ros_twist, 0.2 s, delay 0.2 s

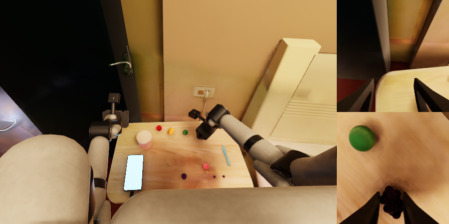R 544 -112 24, 18 22 -96, 70 -71 -3, 28. L 586 262 136, 81 -6 -58, -7 -100 0, 49. Base. Camera 62 61 702, 69 -2 -72, -2 -100 0

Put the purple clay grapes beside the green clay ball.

right_twist: {linear: {x: 0.013, y: -0.006, z: -0.030}, angular: {x: 0.00, y: 0.00, z: -0.04}}
right_gripper: {position: 0.021}
left_twist: {linear: {x: 0.000, y: 0.000, z: 0.000}, angular: {x: 0.00, y: 0.00, z: 0.00}}
left_gripper: {position: 0.050}
cmd_vel: {linear: {x: 0.000, y: 0.000}, angular: {z: 0.00}}
